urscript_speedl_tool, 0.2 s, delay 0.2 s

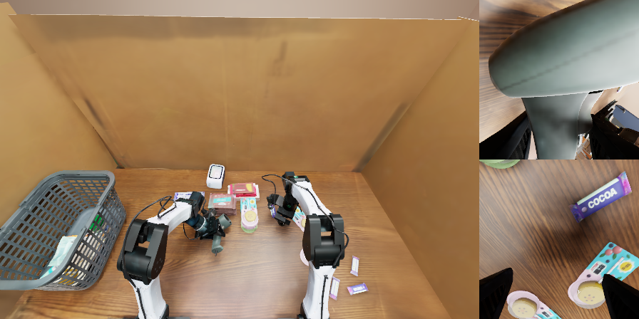R 220 819 442, -1 100 -2, 50 2 87, 87. L -87 833 356, 62 77 -14, 79 -60 15, 50. Camera 913, 1 71 71, 100 -1 0

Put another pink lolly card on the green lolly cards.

speedl(in_tool([-0.138, 0.110, 0.032, -0.03, 0.01, 0.33]), a=5) # right
rq_move(31) # right
speedl(in_tool([0.000, 0.000, 0.000, 0.00, 0.00, 0.00]), a=5) # left
rq_move(146) # left
